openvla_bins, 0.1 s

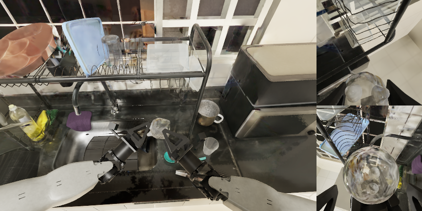R 27 109 556, -67 -66 34, 0 46 89, 89. L -36 73 564, 69 -71 13, 1 -18 -98, 52. Base. Head 0 49. Camera 786, 0 -66 -75

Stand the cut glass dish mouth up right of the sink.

125 123 128 130 128 128 255 128 128 128 128 128 128 119 128 128 128 128 128
